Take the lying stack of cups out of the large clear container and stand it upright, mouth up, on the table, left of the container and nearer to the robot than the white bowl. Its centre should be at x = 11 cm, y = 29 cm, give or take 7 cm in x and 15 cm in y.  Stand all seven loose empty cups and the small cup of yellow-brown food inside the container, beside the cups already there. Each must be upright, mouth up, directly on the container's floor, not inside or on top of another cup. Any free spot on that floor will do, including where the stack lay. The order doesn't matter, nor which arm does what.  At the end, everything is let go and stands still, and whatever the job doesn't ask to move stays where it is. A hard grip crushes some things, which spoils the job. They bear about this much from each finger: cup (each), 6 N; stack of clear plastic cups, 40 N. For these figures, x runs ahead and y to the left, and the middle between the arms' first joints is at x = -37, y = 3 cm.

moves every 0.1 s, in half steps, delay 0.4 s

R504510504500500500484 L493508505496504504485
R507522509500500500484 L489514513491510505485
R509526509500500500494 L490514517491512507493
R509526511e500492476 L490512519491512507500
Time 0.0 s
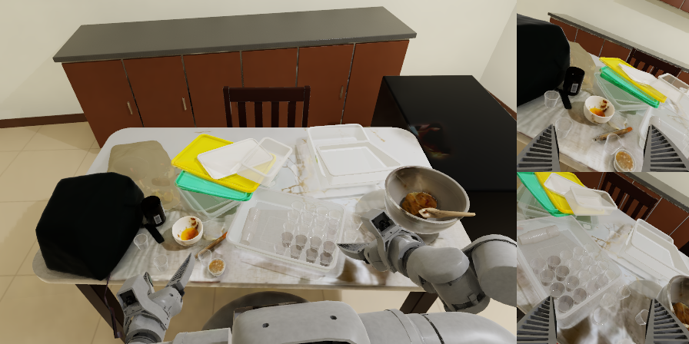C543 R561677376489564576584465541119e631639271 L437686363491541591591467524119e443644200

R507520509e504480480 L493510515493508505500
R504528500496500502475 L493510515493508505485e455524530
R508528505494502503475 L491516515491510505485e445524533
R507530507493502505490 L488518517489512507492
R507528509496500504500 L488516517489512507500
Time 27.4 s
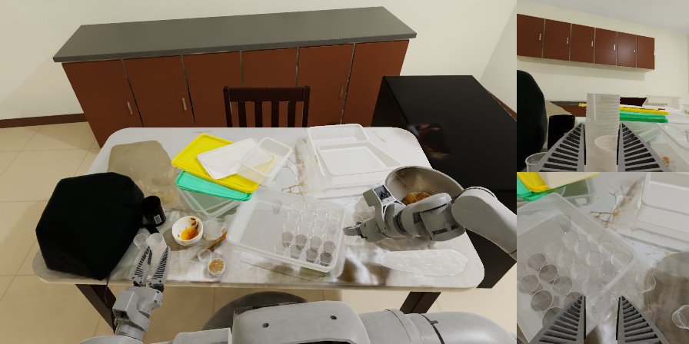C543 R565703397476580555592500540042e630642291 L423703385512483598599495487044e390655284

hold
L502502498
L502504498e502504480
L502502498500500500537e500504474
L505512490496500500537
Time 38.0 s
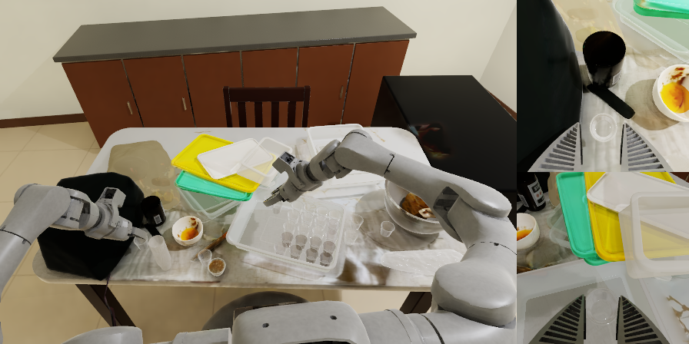C543 R504709434452580536560500580042e598639348 L398712407503589545599503486054e379619292

R484532504
R484530504
R484530502
R484530504
R484532504
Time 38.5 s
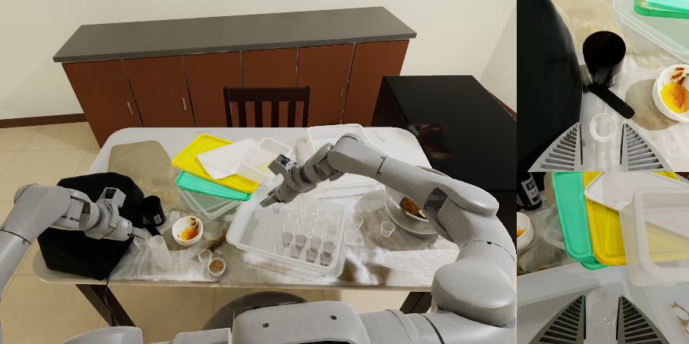C543 R501713437452580536560499580042e594640349 L398712407503589545599503486054e379619292

R484530504
R490532499
R494534495
R499528494
R499520494
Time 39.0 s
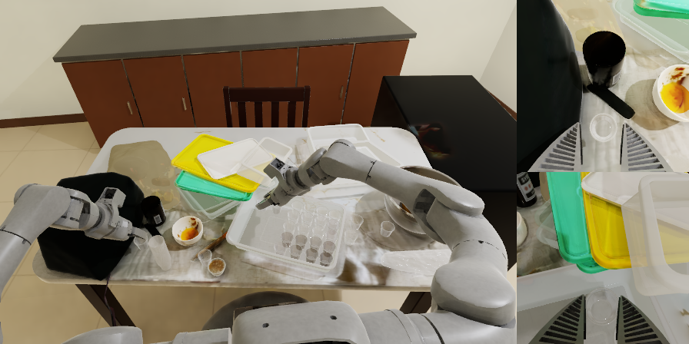C543 R497719439452580536560499580042e590643350 L398712407503589545599503486054e379619292

R500514496498500500507
R501510494498500500507
R498496496498500500505
R498484496
R498478496
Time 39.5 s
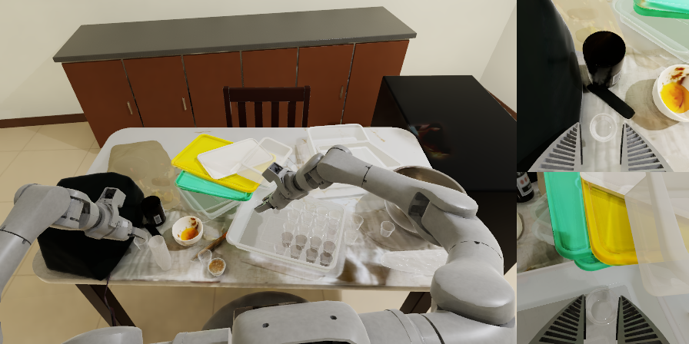C543 R496724440452580536560500580043e588644350 L398712407503589545599503486054e379619292

R504474496
R513474495
R515472493
R517472494
R517472492
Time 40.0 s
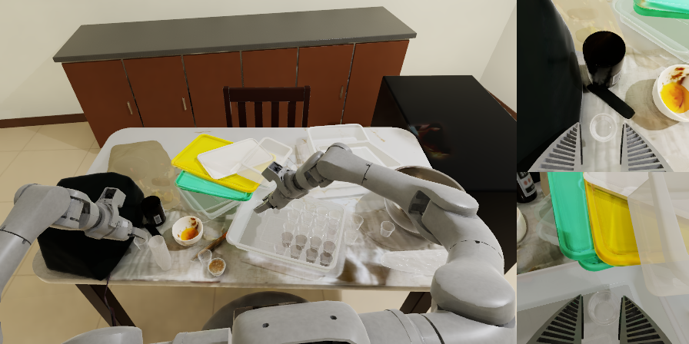C543 R496722438452580535559500581048e589643350 L398712407503589545599503486054e379619292

R517472492
R517472494
R517472494
R513480495
R506490499500500500514
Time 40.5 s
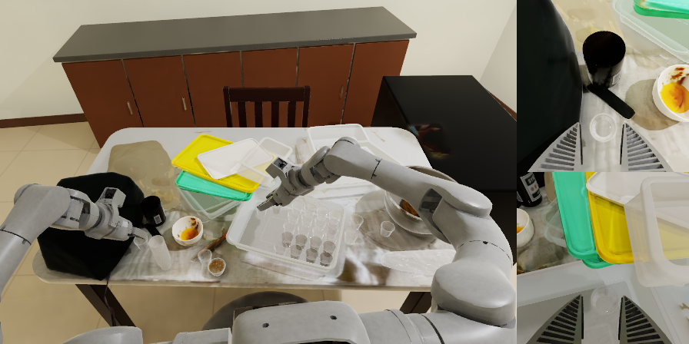C543 R500716436452580535559501581048e593641349 L398712407503589545599503486054e379619292

R502494502500500500514
R500496500500500500507
hold
hold
hold
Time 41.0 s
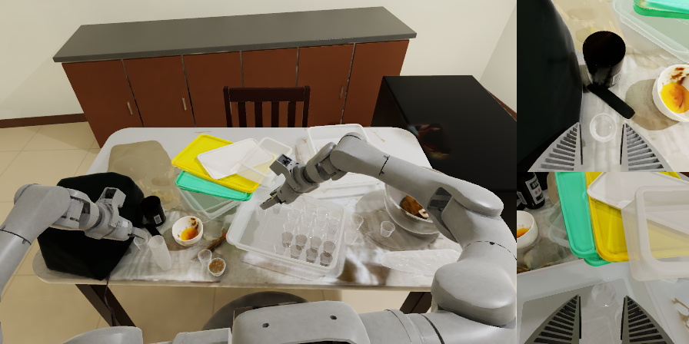C543 R502712435452580535559500581057e596640348 L398712407503589545599503486054e379619292

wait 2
R504498500e502504496
R518500498500502504500e515510485
R541510492497502508500e533518469
R568516486495500510500e546524454
R594520481495500510500e558526441
R619524469495500506500e567522428
R639528455496498500500e572512420
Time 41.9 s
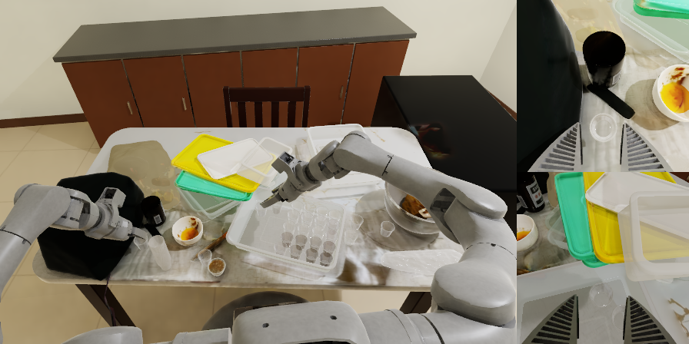C543 R503710435451579536560501580061e597640348 L398712407503589545599503486054e379619292

R650528440495494493500e570502416
R656526426493490487500e568490416
R653524416494488483500e562478419
R643520411492486479500e555470425
R627520407490484475500e544464438
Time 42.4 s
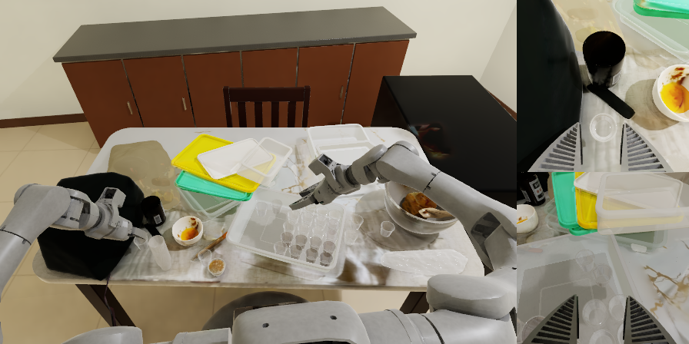C543 R531709431445577534558505581061e613643332 L398712407503589545599503486054e379619292

R602512419490486477500e533464451
R574508435492488483500e523470464
R544506458495492489500e514482477
R520510476497496494500e505494488
R505510488
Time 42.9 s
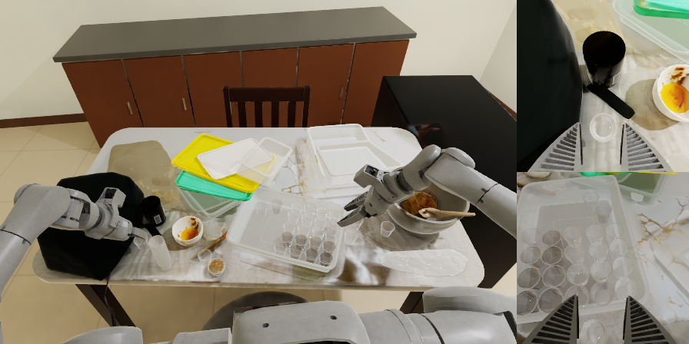C543 R565710413455586525549500587061e626637315 L398712407503589545599503486054e379619292

R501506494
R498504496
R498504496
R500504496
R500504496
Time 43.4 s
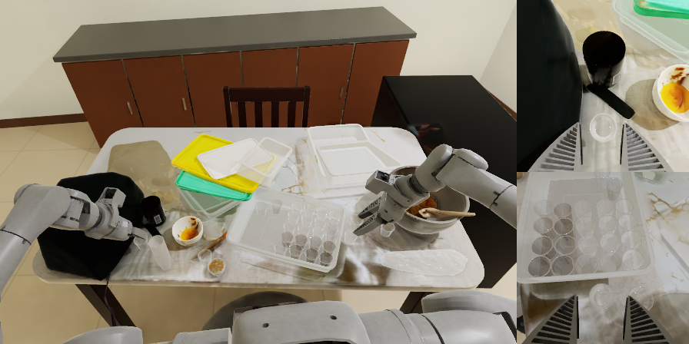C543 R574710406460589521545499589061e628634311 L398712407503589545599503486054e379619292

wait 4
R496510504
R491522505
R490530503
R494522503
R494524503e488532501 L502510502
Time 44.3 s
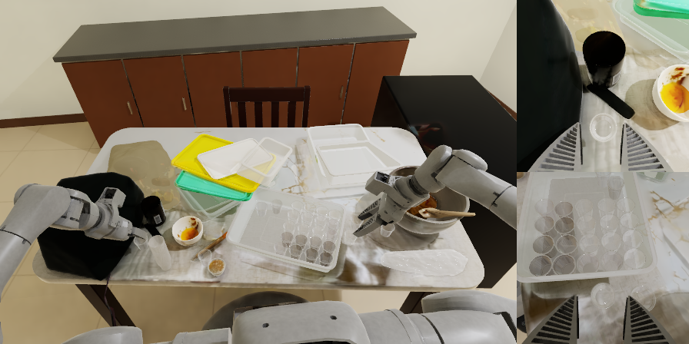C543 R573711405460590520544499590061e628634311 L398712407503589545599503486054e379619292

R494530503e486538501 L504522504
R488540495 L501530506
R492528497 L501522506e501500506
R494526499 L501522508e501500508
R494530501 L497516514
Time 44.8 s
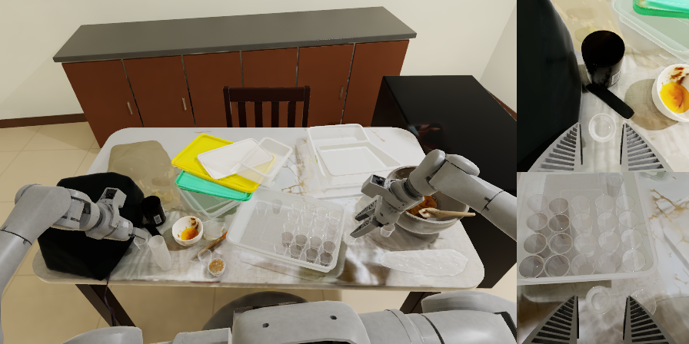C543 R572716407461589521544498590061e626639312 L399713407504590544599503486054e379619292

R494534503 L497522516
R494526501 L501518512
R496516502e490522499 L501512510
R498514502e490520499 L499508508
R496514496498502502480 L497504506500500500487
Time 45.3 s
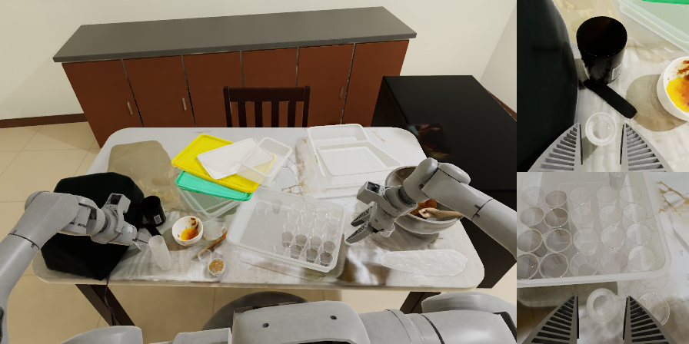C543 R570723407460589520544499590061e624644312 L399720408504590544599503486054e380621294

R500508498498502502480 L497502506500500500487
R500504500500500500492 L498500504502500500495
hold
hold
hold
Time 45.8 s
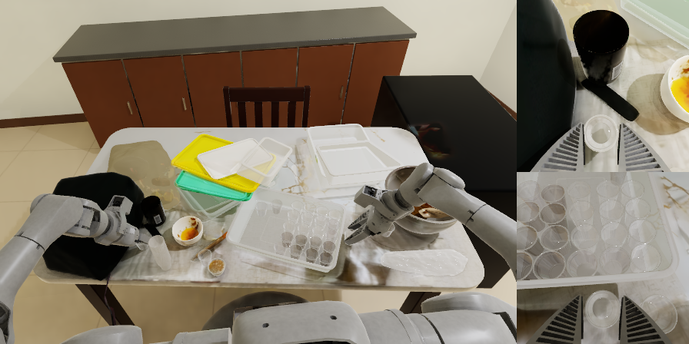C543 R569726407460589520544499590045e622647312 L400723409504590544599503486044e380623295

R501492494 L498490502
R501482488 L498480502
R503474490 L502474500
R503474494 L506472501
R500470498 L506474501
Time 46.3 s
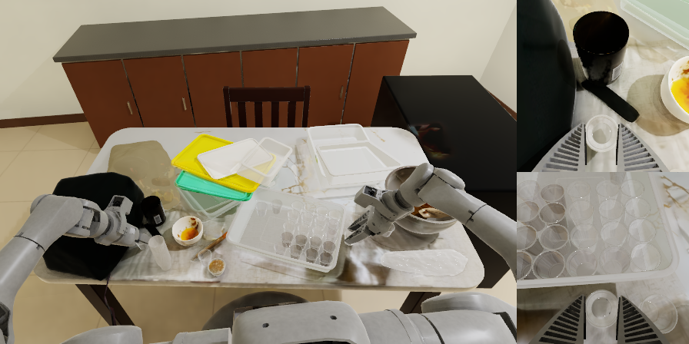C543 R569726407460589520544499590042e622647312 L399723409504589545599503486042e380623295

R500466500 L508474501
R500466502 L508476501
R500468502 L508476501
R498466502e499496508 L508476501e498480504
R498462504e499496508 L510474503e497478506
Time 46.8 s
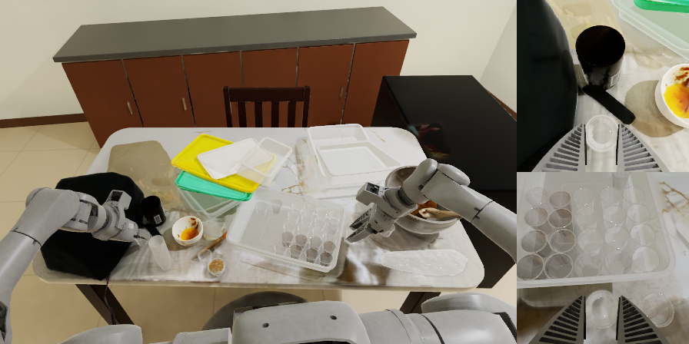C543 R569721406460590520544499590042e624644311 L400717410504589545599503486042e380621295

R498468500 L503464510
R500470502 L505470507
R500468504 L506478501
R498464502 L506476501
R498460504 L510472501
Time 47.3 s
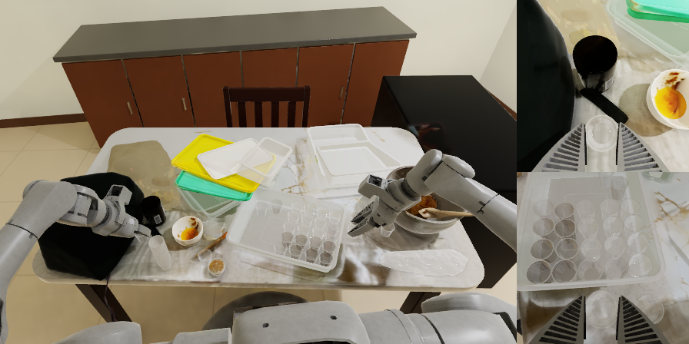C543 R569713406460589520544500590042e625642312 L402711410504590544599503486042e380618295

R500462504 L512472501e499480506
R500468502 L510478503e499478506
R498480502 L497478510
R498488502 L499486508
R498492500 L502496502
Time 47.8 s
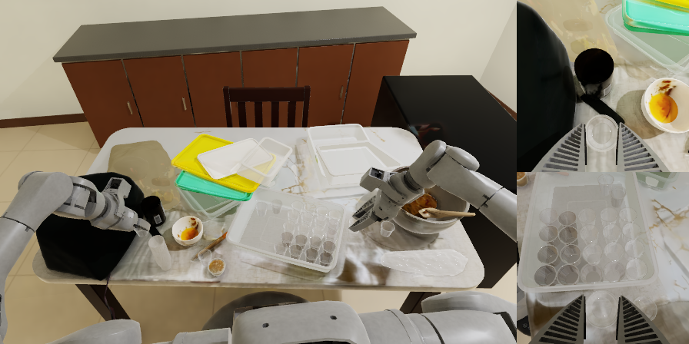C543 R569706406460590520544499590042e625640314 L404706410504590544599503486042e379616296

R498496500
R498496500
R498496500
hold
hold
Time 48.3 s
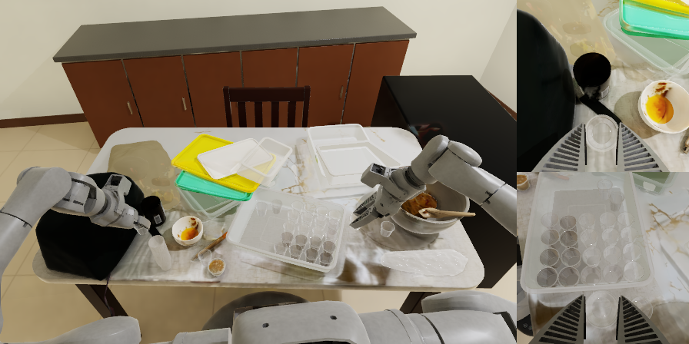C543 R569704406460589521544499590042e625639314 L404703410504589544599503486042e379614296

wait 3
L520500504
L539500508
L559502510500504500500
L569502511
L573500513498506500500
L573498515500506500500e511500537
L575496515e511492535
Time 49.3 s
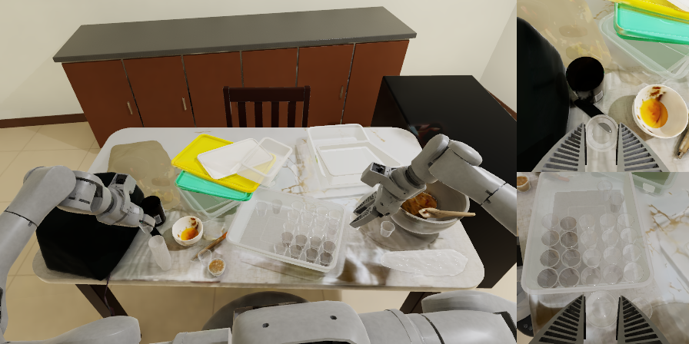C543 R569703406460589521544499590042e625639314 L409703412504589545599503486042e380615298

L568482526504504500500
L570486525
L575494519502504498500
L575494519502504498500e518492542
L577494517500506500500e520484544
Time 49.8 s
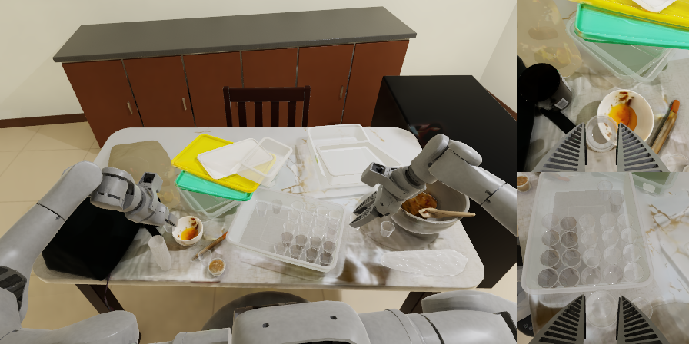C543 R569703406460589521544499590042e625639314 L427704414505590544598503483042e382618306

L572480529
L574484527504504498500
L574492521
L575496517500504500500e528486545
L575496517e530478547
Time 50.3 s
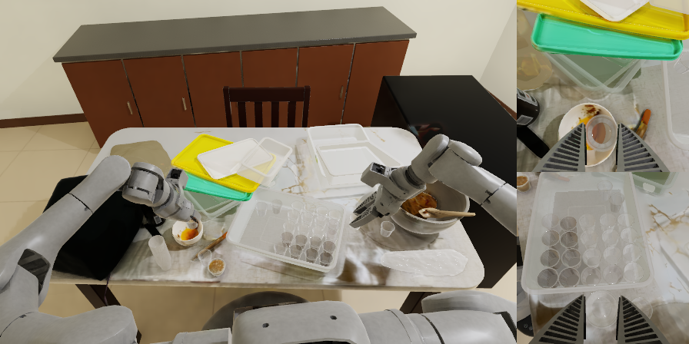C543 R569703406460589521544499590042e625639314 L445704417507590543598503479042e387618316

L572480529504504498500
L574486525
L575494517502504500500
L577496515e542480544
L577496515500504500500e544470544
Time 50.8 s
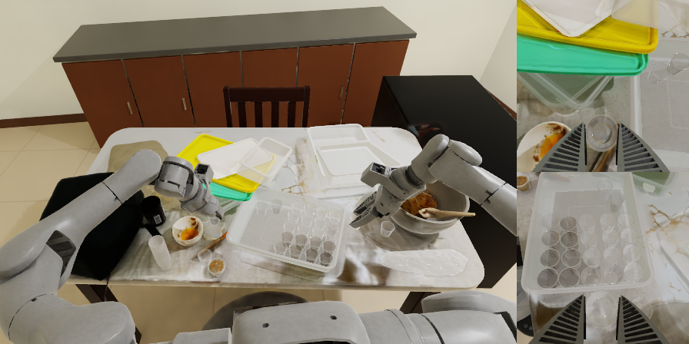C543 R569703406460589521544499590042e625639314 L463704420508590543597503476042e394617327

L576482527502504498500
L578486523502506498500
L577498515
L575502515502504500500e553476535
L569516514e551476533
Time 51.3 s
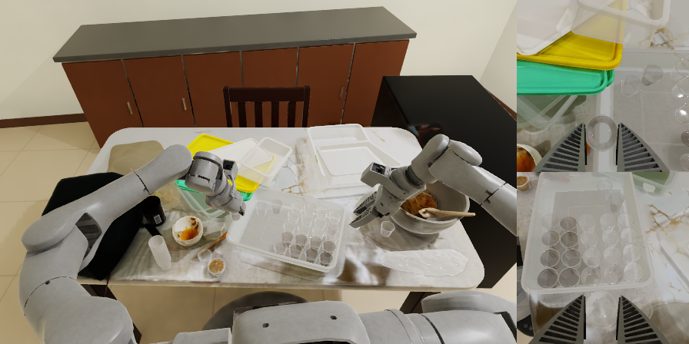C543 R569703406460589521544499590042e625639314 L480704424509590543596503473042e404615337

L564520520502504498500
L539542516
L518562506
L504562498e514510505
L502550498e512502505
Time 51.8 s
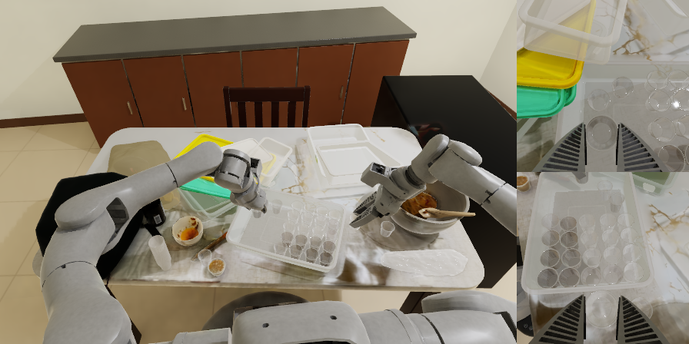C543 R569703406460589521544499590042e625639314 L498707427511590543595503470042e416612346

L501520512
L501514508
L502514502
L502512500
L502506502502500500507e506484505
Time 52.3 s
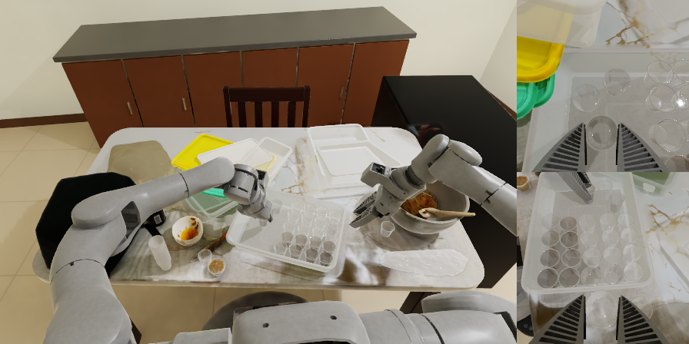C543 R569703406460589521544499590042e625639314 L501719427512590542595502469042e421615348

L500502502502500500507e508478505
L503472508
L503456506
L498444502500496500500
L494434497500490502500
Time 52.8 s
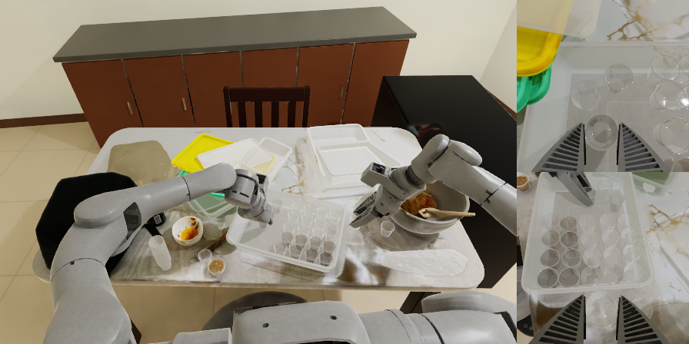C543 R569703406460589521544499590042e625639314 L501723427511590543595503469046e422614348

L475446484502482502500
L462462472502478500500e465464485
L449482463500476500515e469438485
L446478471504474500515
L448474475506474499508
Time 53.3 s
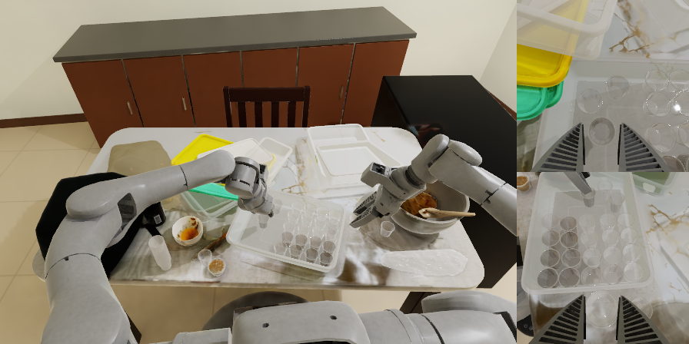C543 R569703406460589521544499590042e625639314 L500711427509590543597503475047e420608348

L450478471504474498500
L451482469504474500500e499430486
L452480471504476500500e503434486
L458478472504476498500
L457482468504476498500
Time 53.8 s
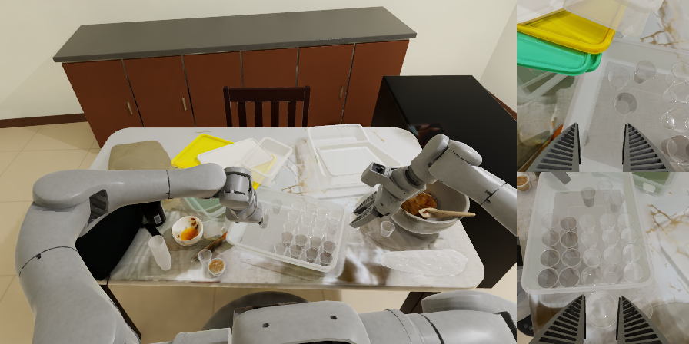C543 R569703406460589521544499590042e625639314 L489709417500590543600503494060e414597345

L451490461502476500500
L453490463502476500500e507458489
L453490465504474500500
L459488468504476498500
L476492480502486498500
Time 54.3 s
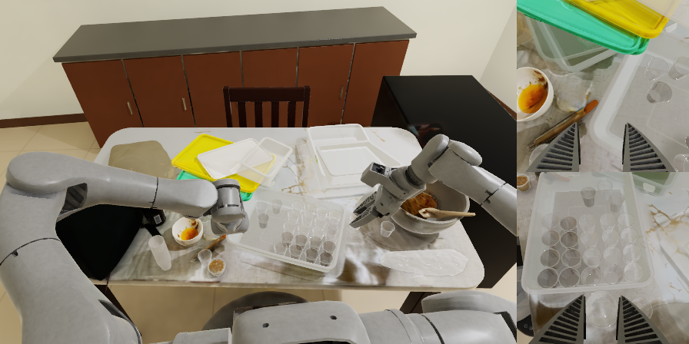C543 R569703406460589521544499590042e625639314 L473709406489590542598503520060e413584341

L475496484502488500500e513474495
L470500477500486500500e518472498
L477494484502488500500
L487494491502492500500
L487506493500492500500
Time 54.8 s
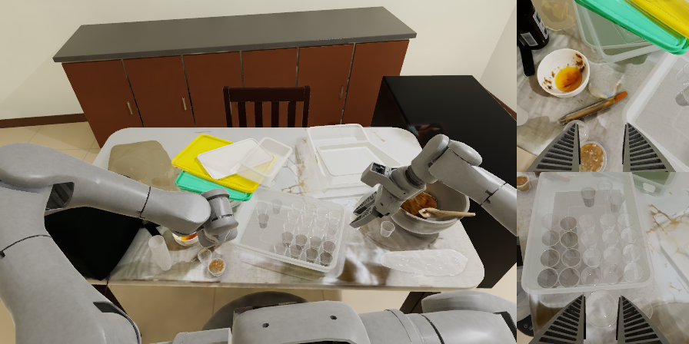C543 R569703406460589521544499590042e625639314 L463707398482590541593502537060e413578339

L486512495500492500500e523488508
L489514493500492500500e527488509
L497502506
L496504502502496500500
L496506500
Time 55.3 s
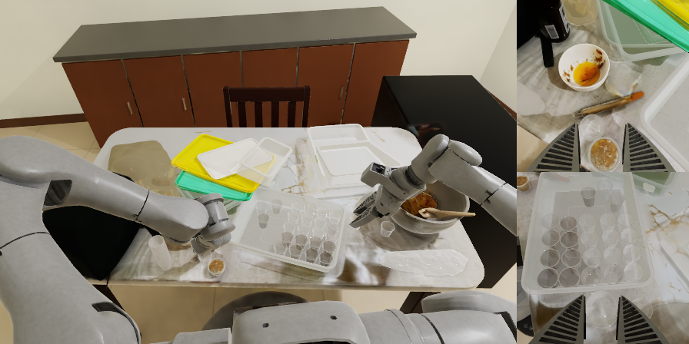C543 R569703406460589521544499590042e625639314 L456709393477590538588503547060e415575339

L496510496500496500500
L494510495500496500500
L496508496
L498504498
hold
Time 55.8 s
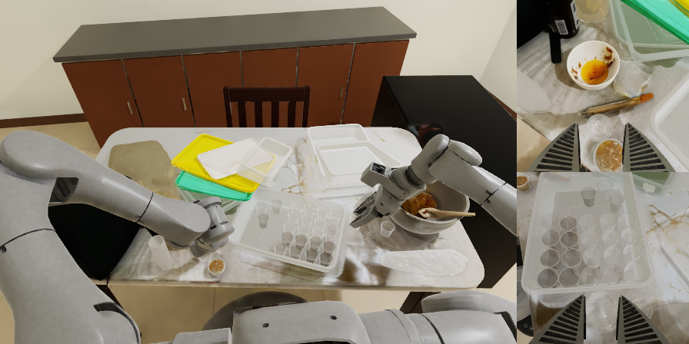C543 R569703406460589521544499590042e625639314 L454711393475589537586502551060e418575340

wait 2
R494500503500502502500e498502504
R477504512499504506500e493506509
R451508528501506512500e486512521
R428504543502508516500e479516532
R407500554502508518500e472516542
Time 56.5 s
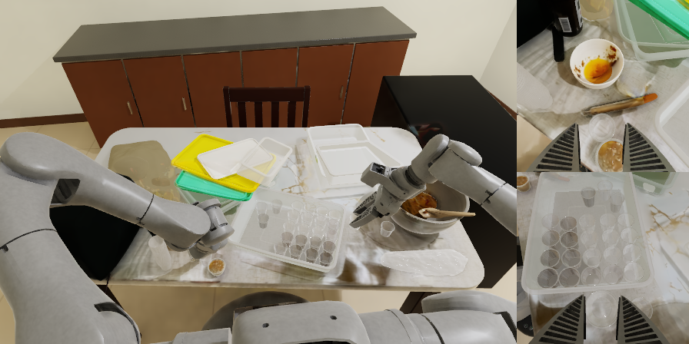C543 R569703406460589520544499590042e625639315 L453712392475589537585502553060e418575340

R390496560502508520500e465514553
R378490563502510518500e458508560
R372490558503510514500e454500566
R373486552501508510500e449490572
R381486547500506504500e447478575
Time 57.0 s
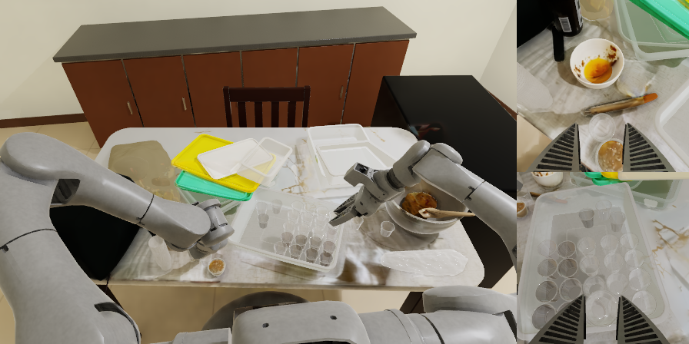C543 R552708412450584521549507587042e620642322 L453712392475589537585502553060e418576340

R396486540500504496500e445468575
R416486536503504490500e447458571
R439488532505504484500e452452562
R461488530506504480500e457448554
R479486528506502480500e461448547
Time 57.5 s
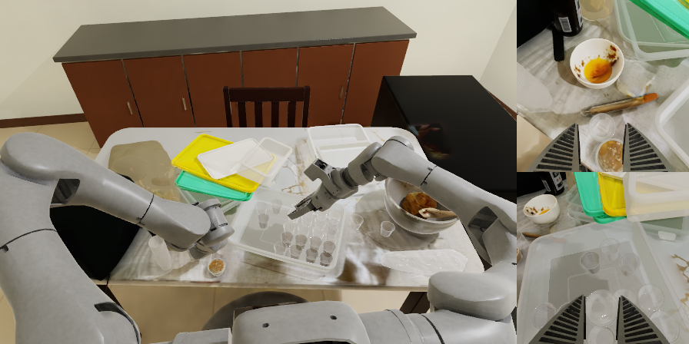C543 R521711421446581522554514583042e609641337 L453712392475589537585502553060e418576340

R493486528506502482500e471454535
R500486522505504486500e478464524
R501488516505502492500e489478513
R501492510e495490506
R501496506
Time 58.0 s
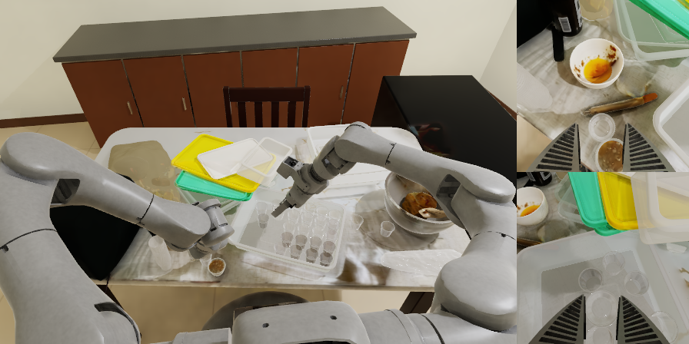C543 R511712425459588524558505581042e599631350 L453712392475589537585502553060e418576340

R502498504
R502500504
R500500504
hold
hold
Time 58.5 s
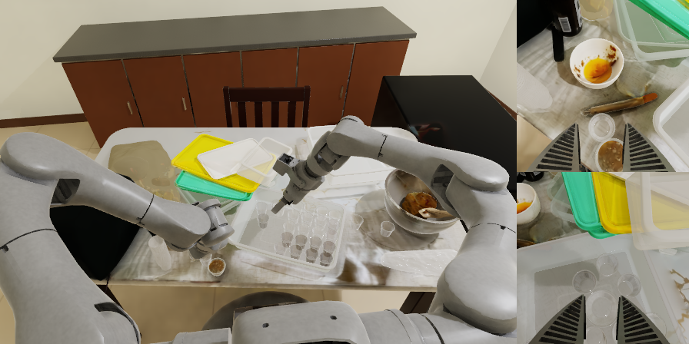C543 R511711427464589526559500581042e596626353 L453712392475589537585502553060e418576340

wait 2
R500512502
R500524500
R500532496
R501532494
R501532494
R499536494
R499538492e500506498
